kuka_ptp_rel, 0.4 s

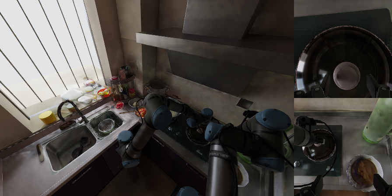R joints -72 -55 -110 -79 84 14, 376 -321 621, 47 2 -88, 4 -100 0, 87. L joints -117 -119 -94 -42 97 -21, 582 -135 295, 31 -3 -95, -9 -100 0, 66. Camera -229 -182 1176, 57 54 -62, 68 -73 0

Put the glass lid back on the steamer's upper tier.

L: PTP_REL {A1 0.06, A2 -0.78, A3 0.15, A4 0.65, A5 -0.01, A6 0.05}
L: GRIP(66.1)
